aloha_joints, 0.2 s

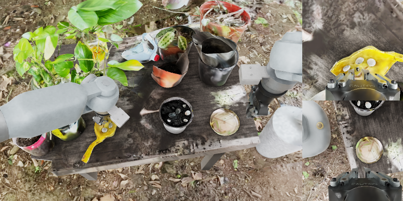R joints -95 -66 41 100 73 -18 -47, 448 -256 187, 0 0 -100, 99 -11 0, 14. L joints 142 51 -87 -93 2 16 61, 506 227 20, 14 16 -98, -76 65 -1, 19. Camera 144 27 882, 46 3 -89, 0 -100 -3
[2.481, 0.896, -1.515, -1.618, 0.030, 0.280, 1.061, 0.19, -1.661, -1.158, 0.709, 1.753, 1.270, -0.306, -0.812, 0.14]

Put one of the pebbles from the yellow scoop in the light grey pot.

[2.481, 0.896, -1.515, -1.618, 0.030, 0.280, 1.061, 0.15, -1.661, -1.158, 0.709, 1.753, 1.270, -0.306, -0.812, 0.14]
